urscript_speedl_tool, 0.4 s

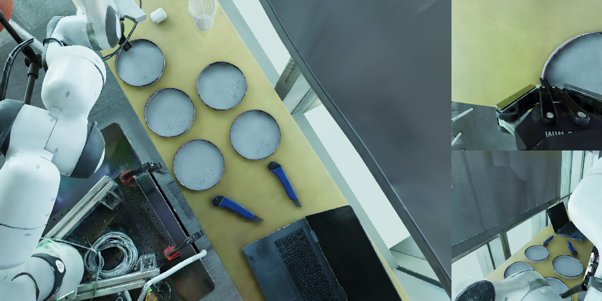R -355 1167 533, 0 100 0, 66 0 -75, 3. Camera 1185, 0 99 14, 100 0 0

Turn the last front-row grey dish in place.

speedl(in_tool([0.001, -0.001, -0.001, 0.00, 0.00, 0.00]), a=5)
rq_move(255)
